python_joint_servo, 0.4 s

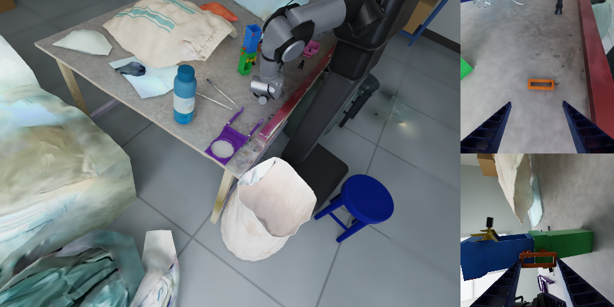R joints -20 -26 42 -92 -92 21 -75, 366 95 143, 47 84 -28, -8 -27 -96, 53. L joints -36 78 -105 -100 -136 32 -80, 180 195 51, 26 -78 -57, -95 -32 -1, 77. Camera -246 1158 868, 29 -51 -81, -72 -67 17
right.servo_j([-0.344, -0.447, 0.737, -1.600, -1.612, 0.362, -1.308])
right.gripper.move(0.053)
left.servo_j([-0.634, 1.357, -1.836, -1.748, -2.379, 0.560, -1.403])
left.gripper.move(0.077)

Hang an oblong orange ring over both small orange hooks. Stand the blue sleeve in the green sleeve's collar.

right.servo_j([-0.345, -0.447, 0.739, -1.600, -1.611, 0.361, -1.306])
right.gripper.move(0.012)
left.servo_j([-0.643, 1.355, -1.808, -1.741, -2.525, 0.511, -1.522])
left.gripper.move(0.078)
